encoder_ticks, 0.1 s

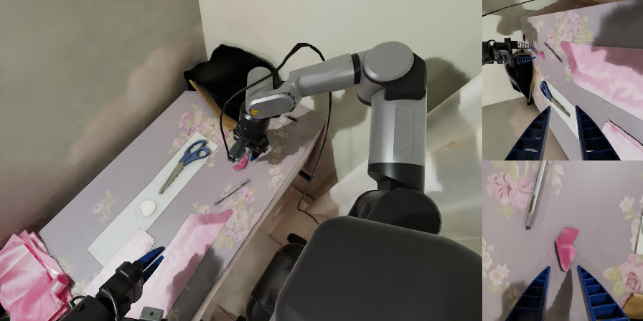R joints -96 -87 97 -103 70 -64 30, 363 -287 36, 0 17 -99, 100 2 0, 38. L joints -37 70 -20 -103 -58 -68 56, 366 118 134, 2 -82 -58, -12 57 -81, 34. Camera 192 5 757, 22 -33 -92, -82 -57 1
958,1062,3152,876,2840,1316,2392,38,1629,2849,1818,872,1386,1270,2684,34

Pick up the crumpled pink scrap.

960,1061,3154,872,2847,1327,2401,38,1628,2849,1817,872,1387,1271,2684,34
